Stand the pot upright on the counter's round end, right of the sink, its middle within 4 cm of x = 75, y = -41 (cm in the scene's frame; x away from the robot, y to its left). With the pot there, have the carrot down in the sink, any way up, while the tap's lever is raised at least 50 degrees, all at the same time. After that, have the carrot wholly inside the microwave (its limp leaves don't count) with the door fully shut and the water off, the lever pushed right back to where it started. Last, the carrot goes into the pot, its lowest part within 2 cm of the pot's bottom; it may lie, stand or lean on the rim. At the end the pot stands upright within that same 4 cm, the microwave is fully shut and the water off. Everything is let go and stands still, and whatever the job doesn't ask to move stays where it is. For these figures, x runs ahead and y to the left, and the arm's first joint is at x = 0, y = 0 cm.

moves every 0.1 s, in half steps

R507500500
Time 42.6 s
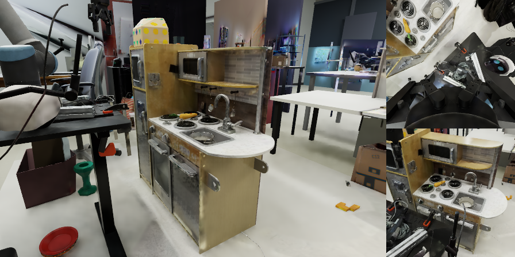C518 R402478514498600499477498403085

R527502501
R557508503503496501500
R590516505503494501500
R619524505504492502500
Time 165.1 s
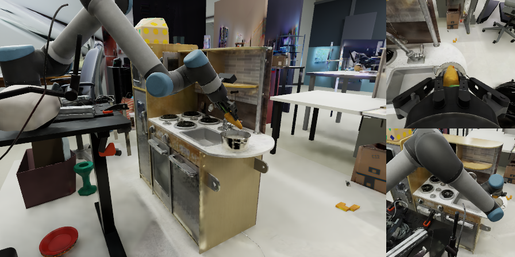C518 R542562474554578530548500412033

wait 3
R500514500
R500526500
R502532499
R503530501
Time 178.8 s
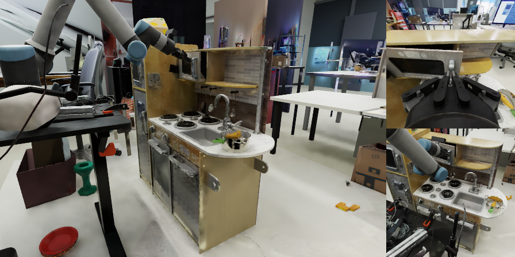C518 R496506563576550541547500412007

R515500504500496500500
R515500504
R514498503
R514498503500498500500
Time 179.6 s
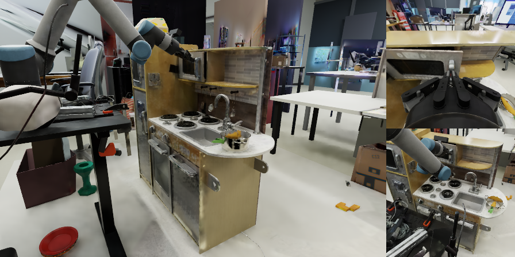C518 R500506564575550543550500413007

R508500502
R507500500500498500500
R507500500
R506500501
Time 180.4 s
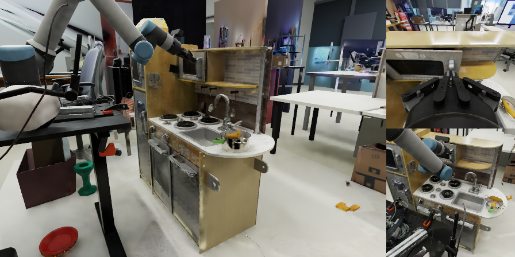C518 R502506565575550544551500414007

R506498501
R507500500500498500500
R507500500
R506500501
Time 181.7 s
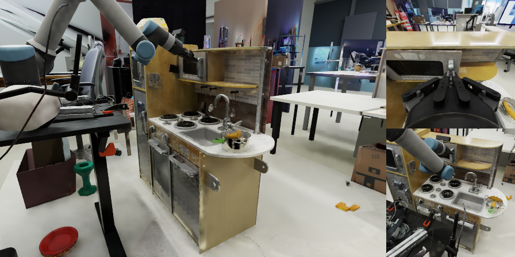C518 R504506565574550545552500415007

R501500502
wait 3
R501500502
hold
R503500501
hold
R503500501
hold
R501500502
R501500502
hold
R503500501
hold
R501500502
R501500502
R500500500
hold
R499500498
hold
R484486487
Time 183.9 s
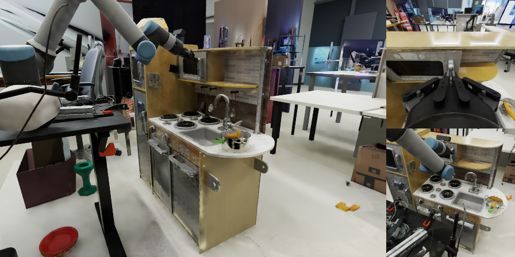C518 R504506565574550545552500415007

R470472477
R443448454500500500536
R428434442500500500536
R415424434500500500540
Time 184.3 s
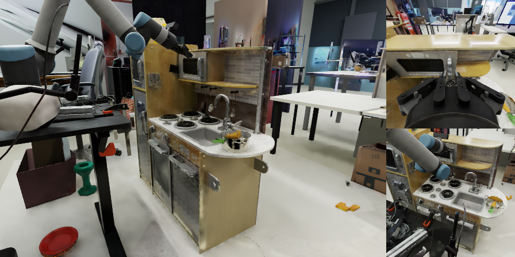C518 R494498558574550545552500414026

R416422436501500497540
R448448458501500497540
R478474481501500497540
R499496498500500500528
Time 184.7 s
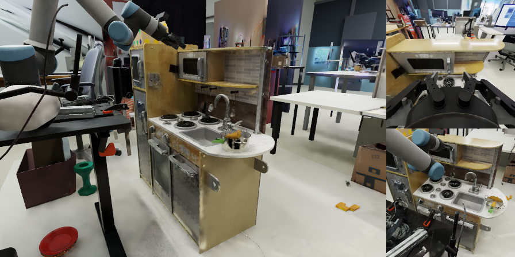C518 R486490551574550545552500414076

R499496498500500500516
R499496498
R499494498
R499496498
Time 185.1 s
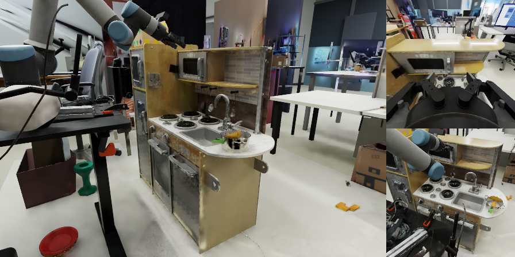C518 R486490551574550545552500414085

hold
hold
hold
hold
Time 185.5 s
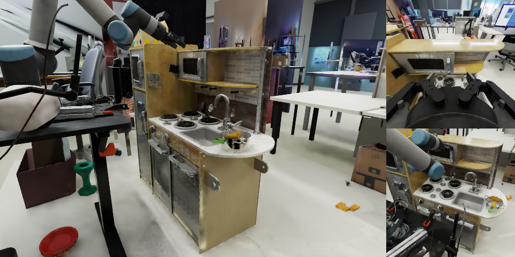C518 R486490551574550545552500414085

hold
hold
hold
hold
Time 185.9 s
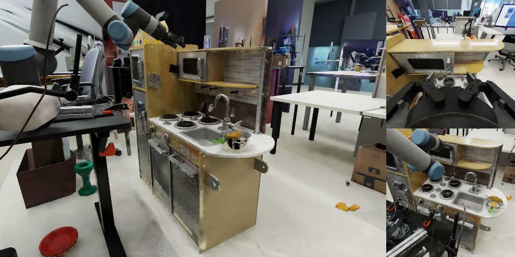C518 R486490551574550545552500414085

hold
hold
hold
hold
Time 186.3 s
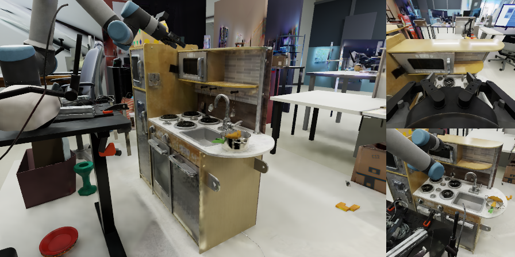C518 R486490551574550545552500414085

done
